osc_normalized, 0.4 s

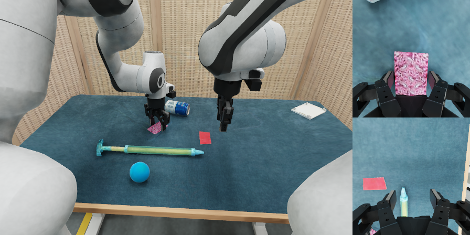R 371 -133 183, 0 -1 -100, -100 2 0, 56. L 580 105 14, -1 0 -100, -62 -78 1, 60. Camera -156 -5 542, 84 3 -55, 3 -100 0

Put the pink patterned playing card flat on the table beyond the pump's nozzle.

[0.000, 0.000, 0.000, 0.000, 0.000, 0.000, -0.32, 0.000, 0.000, 0.000, 0.000, 0.000, 0.000, -0.32]
